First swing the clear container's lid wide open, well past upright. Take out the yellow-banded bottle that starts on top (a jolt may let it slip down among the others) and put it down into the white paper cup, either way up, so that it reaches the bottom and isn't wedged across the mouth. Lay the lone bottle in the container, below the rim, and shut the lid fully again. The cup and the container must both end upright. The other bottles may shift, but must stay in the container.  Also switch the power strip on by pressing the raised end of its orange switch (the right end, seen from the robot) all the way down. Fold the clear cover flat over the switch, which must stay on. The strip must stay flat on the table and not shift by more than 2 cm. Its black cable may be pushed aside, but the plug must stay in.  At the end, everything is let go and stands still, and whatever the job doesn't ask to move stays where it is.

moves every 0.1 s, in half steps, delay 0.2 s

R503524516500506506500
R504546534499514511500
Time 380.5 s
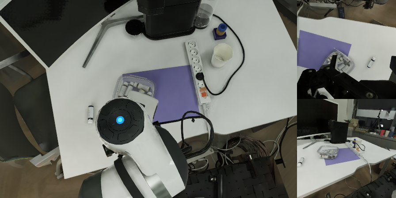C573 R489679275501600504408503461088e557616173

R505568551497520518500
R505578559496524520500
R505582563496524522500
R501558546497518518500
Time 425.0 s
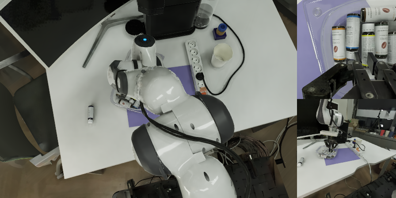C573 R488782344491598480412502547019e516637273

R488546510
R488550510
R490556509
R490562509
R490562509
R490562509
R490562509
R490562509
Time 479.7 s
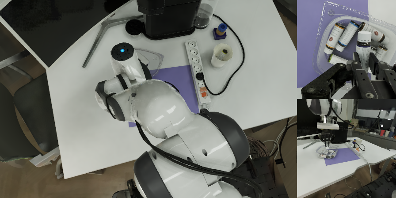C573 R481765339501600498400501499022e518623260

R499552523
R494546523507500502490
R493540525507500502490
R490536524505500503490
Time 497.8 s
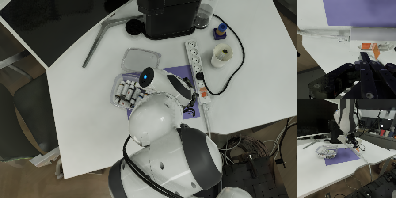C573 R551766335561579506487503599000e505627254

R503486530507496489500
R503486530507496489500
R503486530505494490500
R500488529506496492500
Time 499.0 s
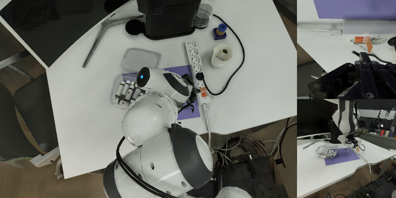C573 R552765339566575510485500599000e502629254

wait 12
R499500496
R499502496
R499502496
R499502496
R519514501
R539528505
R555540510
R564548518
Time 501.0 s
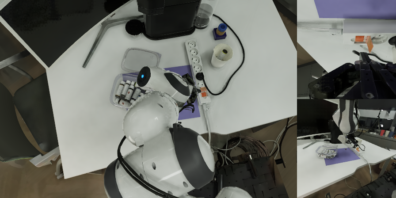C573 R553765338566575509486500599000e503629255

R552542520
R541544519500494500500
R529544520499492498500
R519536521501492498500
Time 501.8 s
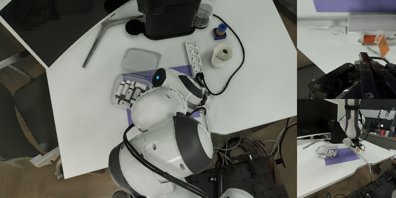C573 R564773338565576507488501599000e504634262

R506530525504494499500
R505530524
R504532522
R504532522
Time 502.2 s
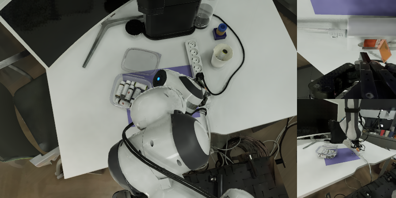C573 R565775338565576508486502599000e503636264

R503532522
R503526522
R503522522
R502518520
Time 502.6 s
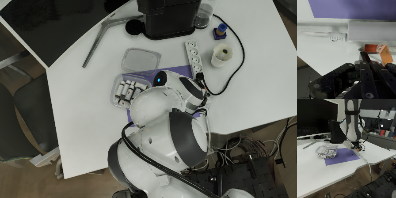C573 R565778338565576508486502599000e502638265

R502516520
R502516520
R503516518
R502514514
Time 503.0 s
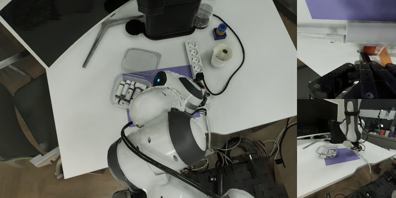C573 R565778339565576508485502599000e502639265

R503512510
R502510506
R501510504
R501510502
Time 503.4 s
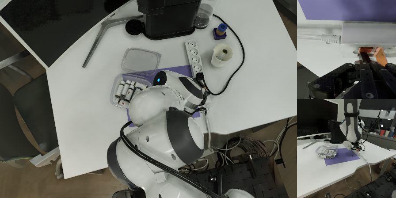C573 R565779341565575510485500599000e501640266

R489490497
R476472490
R452454487
R434436482
R430434498
R438438515
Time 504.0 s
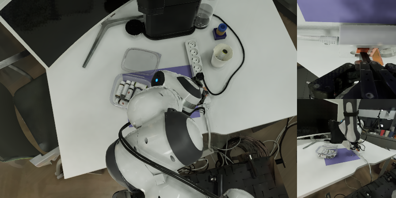C573 R562778342565575511483500599000e501639264

R462454513
R483474526496504499500
R496488528494504500500
R499498532494502500500
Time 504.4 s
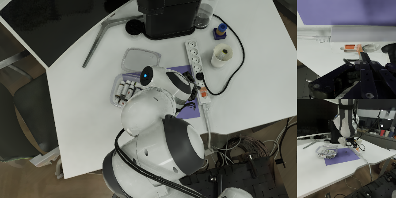C573 R553771345565575513484497599000e500636260

R502500529494502500500
R508508519493500498500
R511512507493500498500
R513514500495500497500
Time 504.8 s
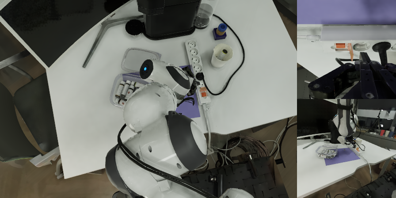C573 R553771350564576512485497599000e502636263

R511514497495500497500
R510514499
R509514502
R507516504
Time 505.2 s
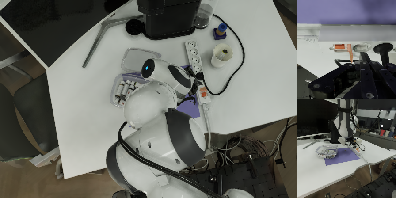C573 R555773350565575510485499599000e501639265

R505510503
R501506504
R497502503
R495498504
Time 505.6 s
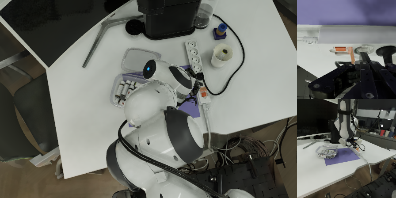C573 R557775350566575510486499599000e501640266

R494498502
R496498501
hold
hold
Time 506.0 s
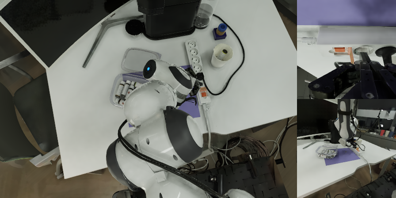C573 R557775350566575510486499599000e501641266

hold
hold
hold
R508496485
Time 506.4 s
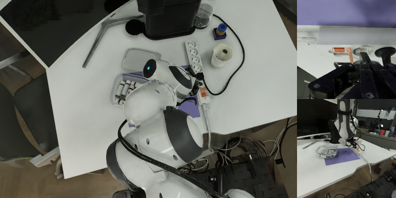C573 R556775351565575510485500599000e501641266

R514496471
R519498459
R521500452
R516496456
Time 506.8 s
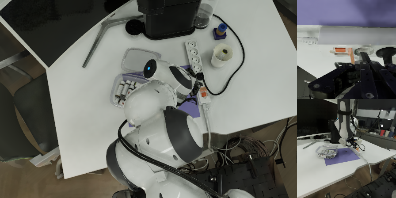C573 R557776350565575509485500599000e501641266

R513498461
R510498464
R509500468
R507500469
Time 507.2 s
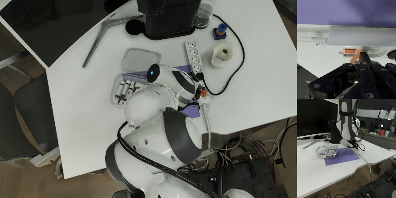C573 R559777346565575509485501599000e500641265

R506502473
R506506477
R506508477
R506508477
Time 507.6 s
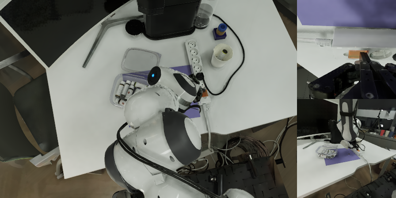C573 R560778344565576509485501599000e500640265

R506508477
R506508477
R506508477
R506508477
R506508477
R506508477
R506508477
R498488486
R490468495502502501500
R469440495503504516500
R452414492503508530500
R439410491501512544500
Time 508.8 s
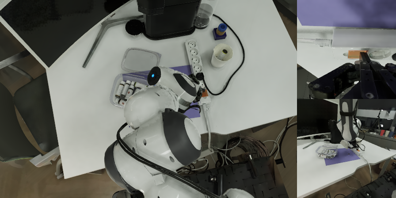C573 R559777344564576510485500599000e501639264

R435418486497514553500
R436446490496514557500
R436470496497512559500
R438490502498512557500
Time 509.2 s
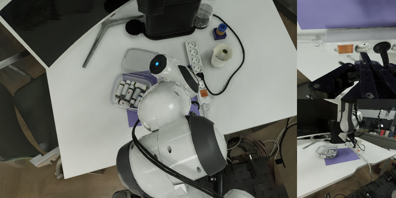C573 R550767348549587510489495599000e511629261

R438502510498512555500
R437506521500510554500
R438508529502510554500
R440508535503510551500
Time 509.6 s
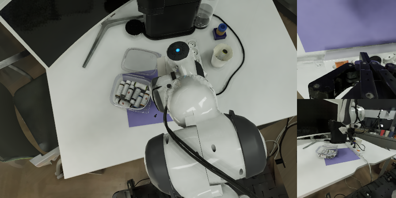C573 R541766350521598506498494600000e525622262

R440510537503510551500
R440512537501510552500
R438516537501510552500
R438522537499510551500
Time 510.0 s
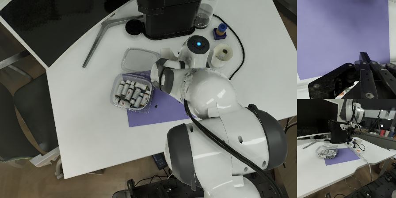C573 R532766356493599508505492600000e534623266

R436524536497510551500
R434532539495510554500
R432536539496510556500
R442550536496508549500
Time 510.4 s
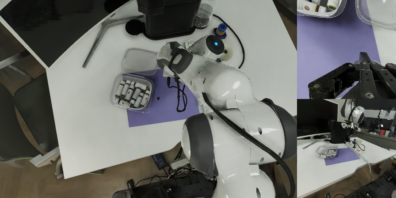C573 R523767362467594512513492599000e543626271

R449562532496506543500
R464554519495504531500
R471556513494502523500
R475552508494502516500
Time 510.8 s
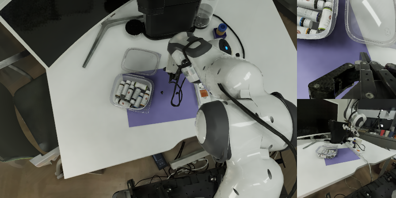C573 R516772367447584514519496598000e550633277

R476548503496502514500
R479540500495502512500
R482536497495500510500
R484532496495500510500
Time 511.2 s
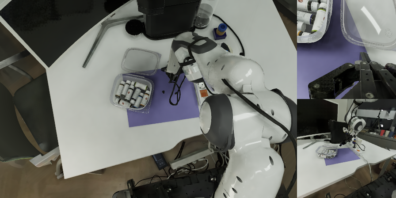C573 R514778369441580515520497598000e553639282

R486530496497500509500
R486530494497500509500
R485532492494500508500
R485532492494500508500
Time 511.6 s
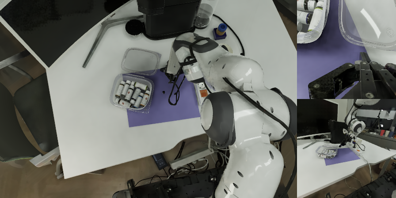C573 R514781370439578515521497598000e555643284

R485528492494500508500
R487522491493500506500
R489516491495500506500
R488512489495500504500
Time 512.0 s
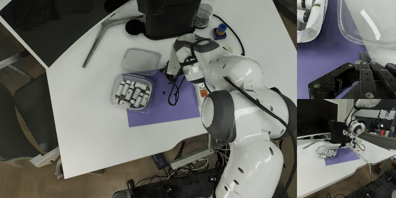C573 R513784371438577515521498598000e556645285

R488510489495500504500
R490510486495500504500
R490510488495500504500
R495508491
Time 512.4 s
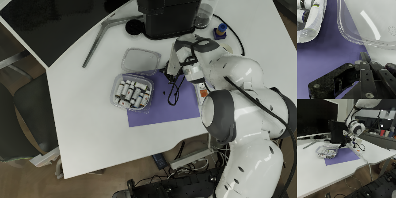C573 R513784371437576515521498598000e556646286

R496504495
hold
hold
hold
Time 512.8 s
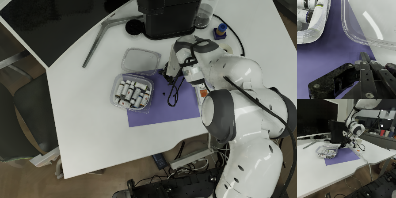C573 R512786369436576514521500598000e556647286

hold
hold
hold
hold
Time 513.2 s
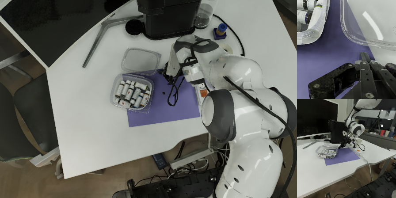C573 R512786369436575514521500598000e556647286

R490500503
R481502506501500502500
R477492507503500510500
R477484507503500518500
R485474507505500524500
R496466507509498529500
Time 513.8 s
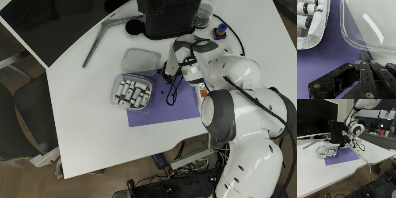C573 R509785370434574514522501598000e557647286

R500460508511498528500
R501458510511498528500
R498458509510498526500
R494458508509498524500
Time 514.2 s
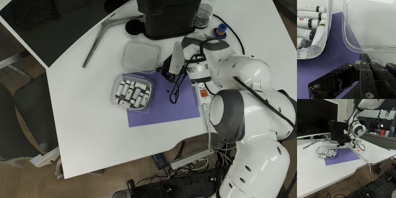C573 R508779370425564515522502598000e561647285

R493472506509500516500
R493488504507500508500
R492498500
R491504498
